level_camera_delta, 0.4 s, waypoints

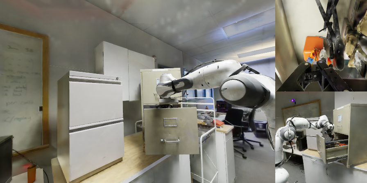R 213 159 930, 1 92 40, -100 0 4, 49. Camera 682, 0 -5 100, 100 4 0

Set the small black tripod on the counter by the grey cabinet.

R502502497503499500499
